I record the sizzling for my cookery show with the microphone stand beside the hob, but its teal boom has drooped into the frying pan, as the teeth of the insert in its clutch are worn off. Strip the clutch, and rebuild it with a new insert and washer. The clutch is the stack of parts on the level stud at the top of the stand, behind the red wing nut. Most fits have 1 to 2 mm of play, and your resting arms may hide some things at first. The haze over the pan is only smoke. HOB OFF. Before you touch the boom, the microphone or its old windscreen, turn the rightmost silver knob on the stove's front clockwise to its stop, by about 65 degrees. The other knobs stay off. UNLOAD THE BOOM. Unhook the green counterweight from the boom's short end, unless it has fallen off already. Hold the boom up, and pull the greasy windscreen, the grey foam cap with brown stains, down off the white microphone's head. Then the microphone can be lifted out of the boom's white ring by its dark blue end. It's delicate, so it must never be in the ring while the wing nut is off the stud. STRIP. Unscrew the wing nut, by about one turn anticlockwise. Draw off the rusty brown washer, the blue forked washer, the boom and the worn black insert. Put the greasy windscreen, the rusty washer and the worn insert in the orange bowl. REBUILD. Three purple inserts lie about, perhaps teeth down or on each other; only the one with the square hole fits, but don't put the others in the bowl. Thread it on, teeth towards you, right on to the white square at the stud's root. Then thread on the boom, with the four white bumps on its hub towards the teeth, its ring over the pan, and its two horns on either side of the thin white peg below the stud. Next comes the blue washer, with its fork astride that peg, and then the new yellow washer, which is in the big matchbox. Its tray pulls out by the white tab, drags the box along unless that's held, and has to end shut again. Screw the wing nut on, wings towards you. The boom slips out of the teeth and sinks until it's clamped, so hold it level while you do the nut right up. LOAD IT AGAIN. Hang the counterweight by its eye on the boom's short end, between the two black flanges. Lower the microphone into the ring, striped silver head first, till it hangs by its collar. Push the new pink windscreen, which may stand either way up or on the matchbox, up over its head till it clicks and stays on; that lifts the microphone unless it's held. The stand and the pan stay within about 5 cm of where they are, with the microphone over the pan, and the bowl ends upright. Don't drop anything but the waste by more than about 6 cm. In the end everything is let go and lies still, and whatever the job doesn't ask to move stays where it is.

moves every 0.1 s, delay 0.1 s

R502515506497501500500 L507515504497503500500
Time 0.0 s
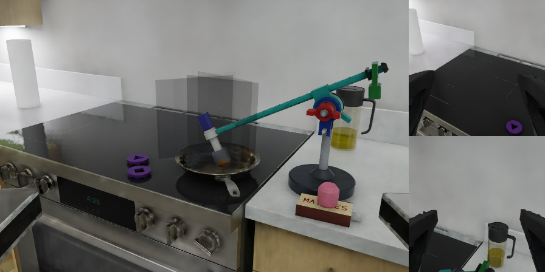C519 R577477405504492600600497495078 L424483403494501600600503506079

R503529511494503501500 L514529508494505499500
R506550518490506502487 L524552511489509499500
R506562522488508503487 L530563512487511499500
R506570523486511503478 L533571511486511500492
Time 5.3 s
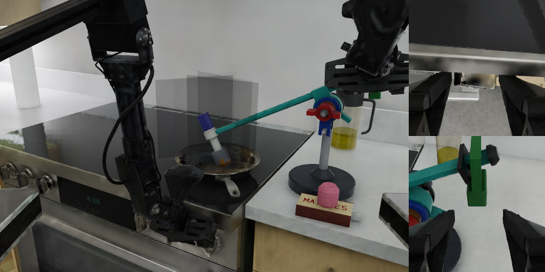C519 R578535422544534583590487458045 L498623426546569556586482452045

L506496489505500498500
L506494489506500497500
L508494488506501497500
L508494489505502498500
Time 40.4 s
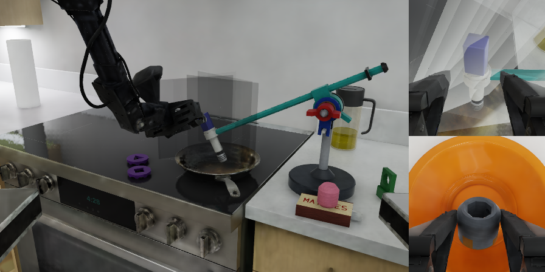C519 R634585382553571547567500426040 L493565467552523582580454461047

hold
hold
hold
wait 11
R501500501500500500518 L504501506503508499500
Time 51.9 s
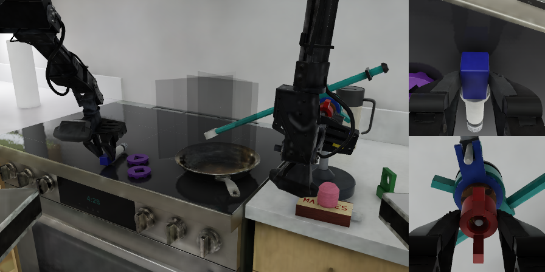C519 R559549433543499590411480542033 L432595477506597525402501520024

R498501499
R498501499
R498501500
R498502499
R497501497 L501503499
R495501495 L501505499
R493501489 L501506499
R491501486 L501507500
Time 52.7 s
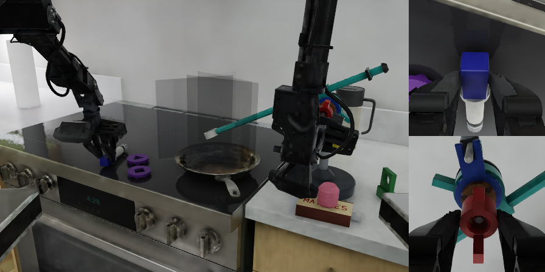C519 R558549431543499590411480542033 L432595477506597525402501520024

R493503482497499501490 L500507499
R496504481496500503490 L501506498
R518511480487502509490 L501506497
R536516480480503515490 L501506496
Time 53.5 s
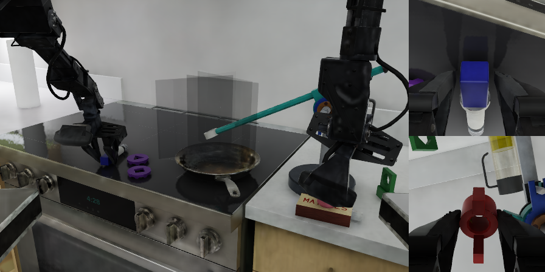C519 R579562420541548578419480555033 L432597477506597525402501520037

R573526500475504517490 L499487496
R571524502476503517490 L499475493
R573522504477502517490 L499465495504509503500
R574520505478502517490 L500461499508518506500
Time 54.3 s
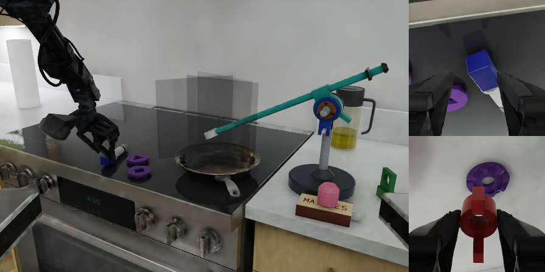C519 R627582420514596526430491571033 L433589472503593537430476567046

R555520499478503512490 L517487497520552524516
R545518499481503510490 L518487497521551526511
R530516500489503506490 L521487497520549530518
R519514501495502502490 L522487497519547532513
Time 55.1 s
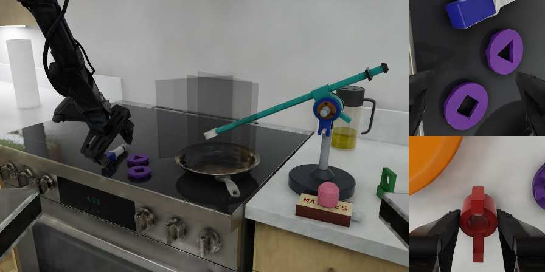C519 R641596419500600498433501574033 L445588467504576565555444562077

R510498504 L525488498514536542500
R510496504 L524488499513535543500
R510495505 L520489500512532542500
R510494504 L513498500509523532500
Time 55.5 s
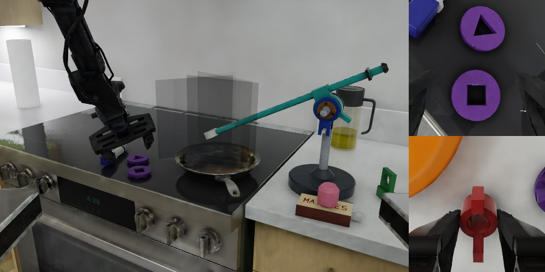C519 R641597419500600498433501574033 L453585466498566575596481520077

R510494504 L508508500506514523500
R509495503 L503518498502507512500
R506496501 L500520500501502505500
R503498500 L502512502
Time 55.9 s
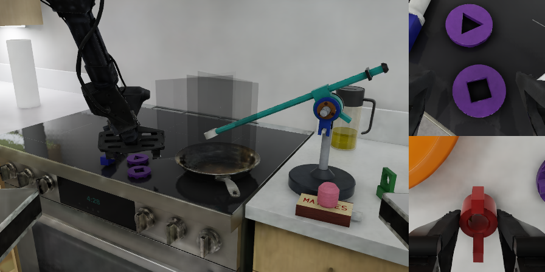C519 R644596420501600499433501575033 L454590465495564577600499507077

R502497502 L501503505
R501497502 L503497505
L502497504
L503498503
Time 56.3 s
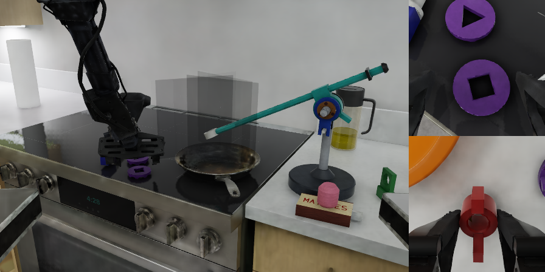C519 R644596420501600499433501575033 L454592465495564577600500507077

L503497504
L502498503
L501499501
hold
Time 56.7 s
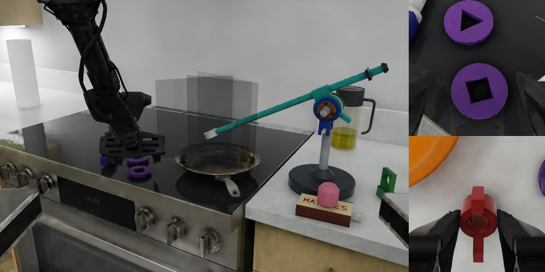C519 R644596420501600499433501575033 L455591466495563578600500507077

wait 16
R499503500
R500505500
R499508499
R499509499
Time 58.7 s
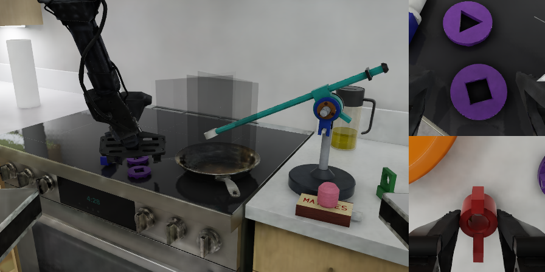C519 R644596420502600500433501575033 L455591466495562578600500507077

R498510498
R498509498
R498509496
R497509495
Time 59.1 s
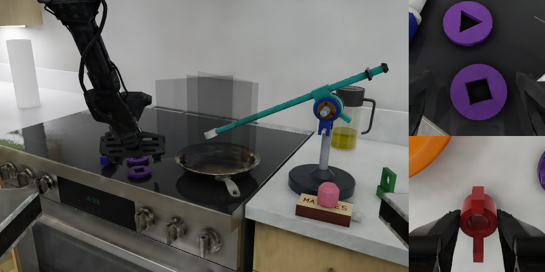C519 R645596421503600501433501575033 L455591466495562578600500507077

R496510496498500502521
R496510495498500502521
R497508496499500501514
R498505498
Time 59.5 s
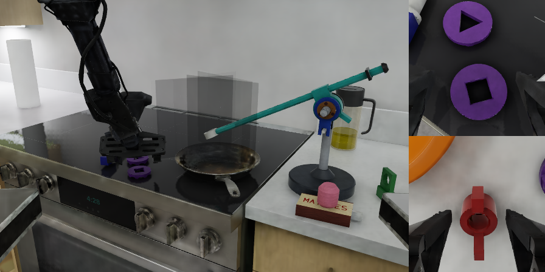C519 R644597420502600500434501575052 L455591466495562578600500507077

R499502498
R498502498
hold
R498501498
hold
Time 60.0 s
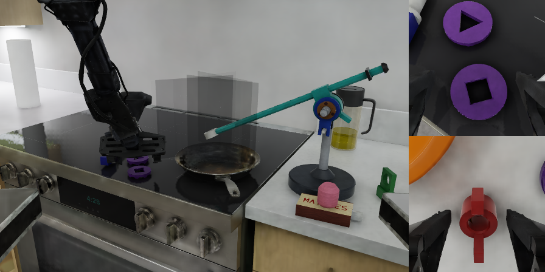C519 R644598420502600500433501575052 L455591466495562578600500507077

R499488498
R500474500
R495459503503507499500
R489449507507514497500
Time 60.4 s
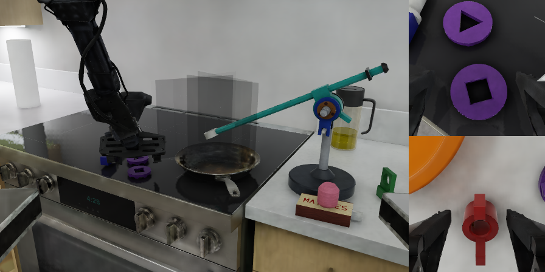C519 R643593419500600499435501576052 L455591466495562578600500507077

R469448508515529496500
R452448510521540496500
R435456513526542498500
R429463513528542500500
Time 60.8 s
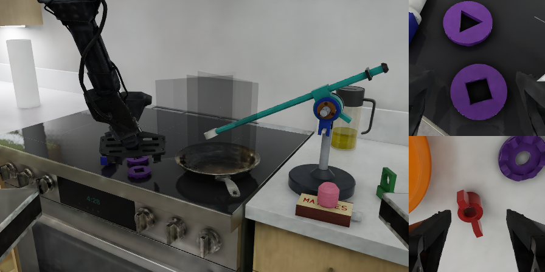C519 R629577419507598518475484596052 L455591466495562578600500507077

R427472512530539504500
R425477511532536507500
R434480508531533509500
R452485504524523509500
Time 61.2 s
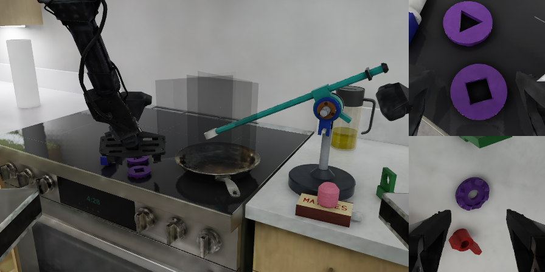C519 R604569422516587546524451584052 L455591466495562578600500507077

R448484505528521512500
R438481504535525518500
R425476507541528523500
R424475505544527527500
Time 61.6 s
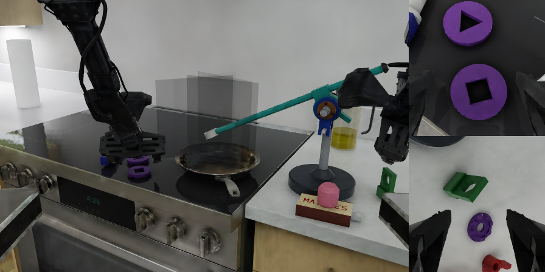C519 R583563424518567572560435547052 L455591466495562578600500507077

R428479502544527530500
R439478501545526531500
R449477500546525531500
R468478505544523529500
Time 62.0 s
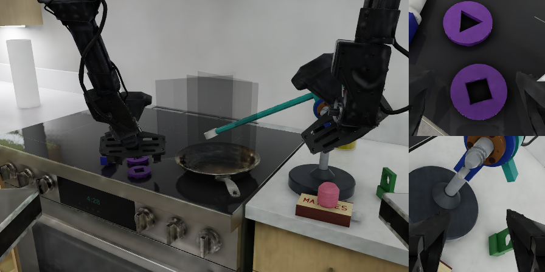C519 R560555424526531592590458489052 L455591466495562578600500507077

R482480506541521527500
R496486511531516521500
R503491515523512515500
R507495521512506507500
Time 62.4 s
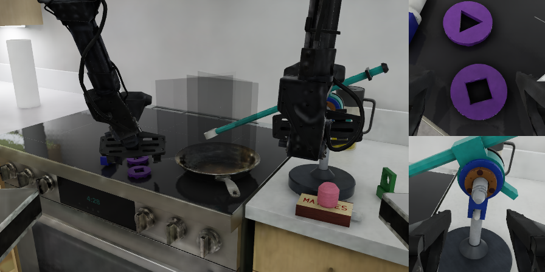C519 R556550428540504592592496460052 L455591466495562578600500507077

R512497524506503503500
R512498521503501501500
R509501516
R504501513
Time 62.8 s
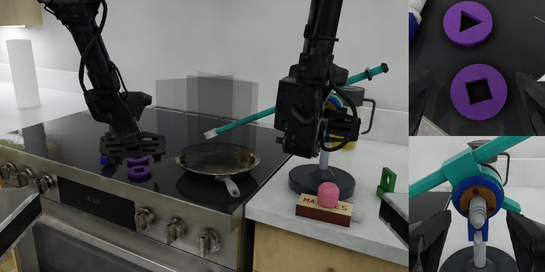C519 R560550435543501590590501457052 L455591466495562578600500507077

R502501512
R502500508
R501501504
hold
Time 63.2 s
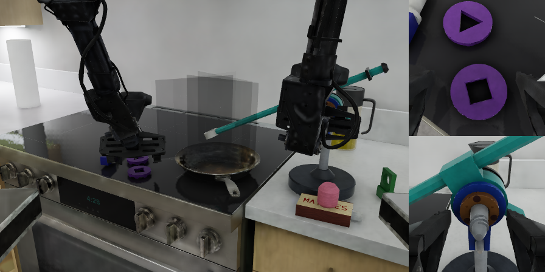C519 R561550437543501590590501457052 L455591466495562578600500507077

R498500501
R499499501
R499499501
R500499501
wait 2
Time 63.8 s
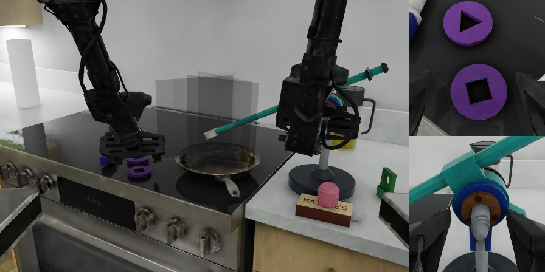C519 R561550438542500591591501458052 L455591466495562578600500507077

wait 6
R501500500
R503500500500501499500
hold
hold
hold
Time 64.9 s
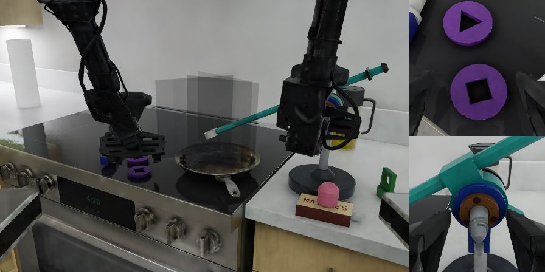C519 R561550438543500590590500457052 L455591466495562578600500507077

hold
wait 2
R500500500500500500472
R500500500500500500472
R499500500500500500484
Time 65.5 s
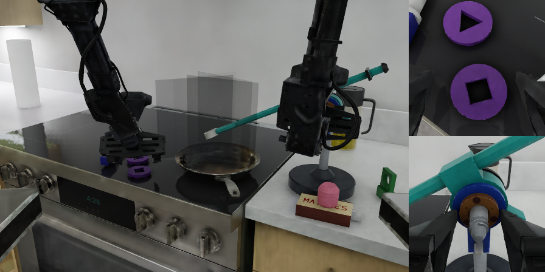C519 R561550438543500590590500457036 L455591466495562578600500507077

R499500500500500500489
R500500500500500500489
R500500500500500500489
R499500498
R496498496
R496499494
R494499492
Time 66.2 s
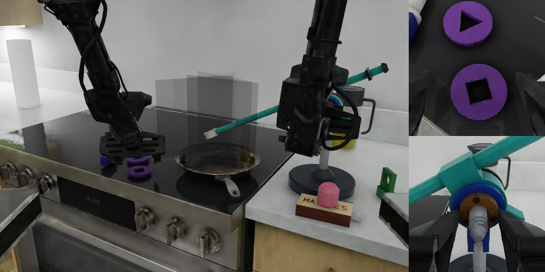C519 R561550437544500590590500456036 L455591466495562578600500507077

R495499493
R495499491
R494499491
R495498492
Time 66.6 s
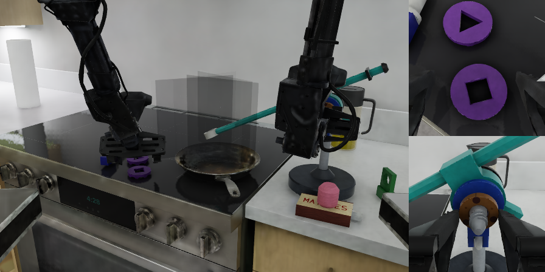C519 R560550435544499590590499456036 L455591466495562578600500507077

R494498492
R495499491
R494497492
R495498491 L502499501
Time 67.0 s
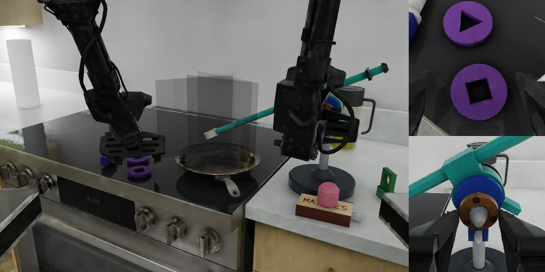C519 R559550433544499590590499456036 L455591466495562578600500507077

R495499490
R494498491
R495498491
R494498491
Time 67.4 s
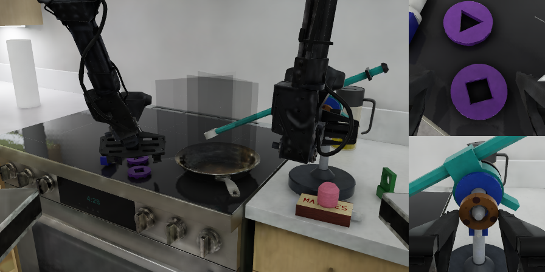C519 R558550431544499590590499456036 L455591466495562578600500507077

R494498492
R494498491
R495498491
R495497492
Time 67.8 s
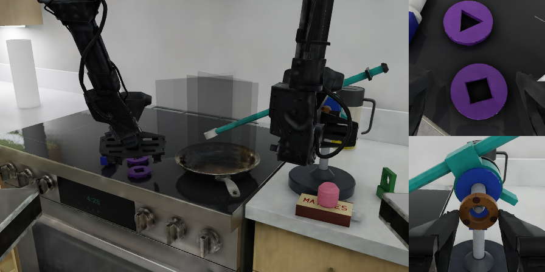C519 R557550428544500590590499456036 L455591466495563578600500507077

R496497494
R498497496
R497497497
R498497498
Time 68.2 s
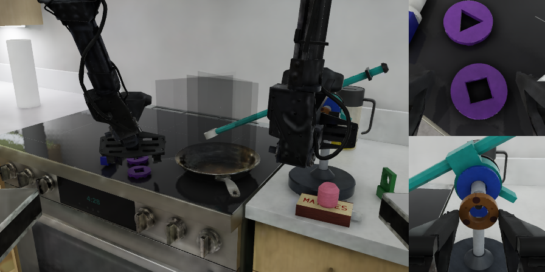C519 R556550427544500590590499456036 L455591466495563578600500507077

R498497498
R498497499
R499498499
hold
hold
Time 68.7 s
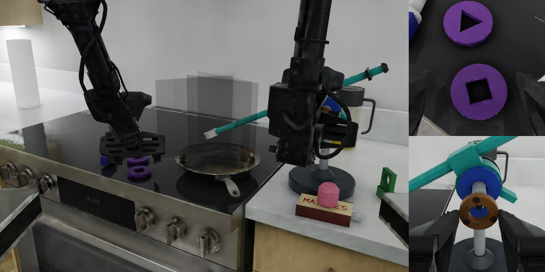C519 R556549427543500590590500457036 L455591466495562578600500507077

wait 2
R514505490497501502490
R526509481494502504490
R547514471489505506490
R564517465486508508490
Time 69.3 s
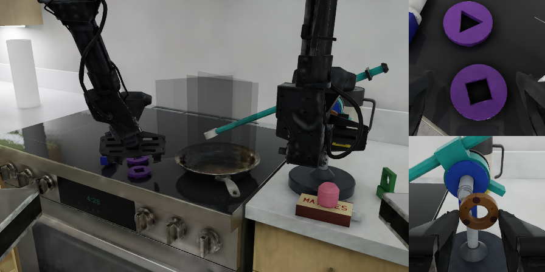C519 R562552421544507590590501456036 L455591466495562578600500507077

R576519466483510510490
R580520470482510511490
R582520471482511511490
R582521471482511511490
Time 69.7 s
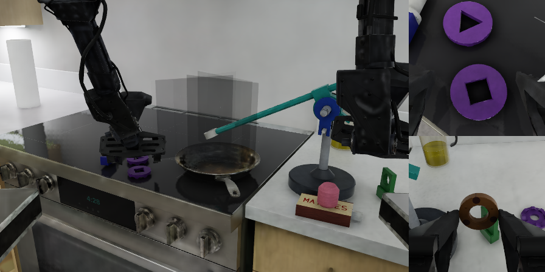C519 R589557412551530581584503446036 L455591466495562578600500507077

R580522469483511511490
R578523469484511511490
R576523468485510511490
R574523468485509511490
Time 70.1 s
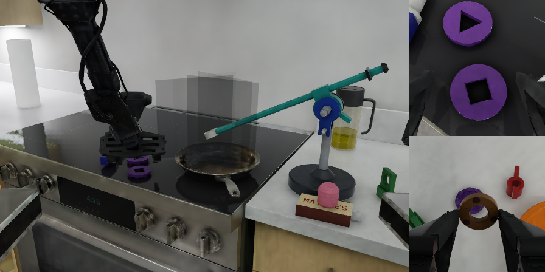C519 R617564402556551565575502434036 L455591466495562578600500507077

R569523471487508511490
R563523474487506511490
R549525480490504509490
R538525485492504506490
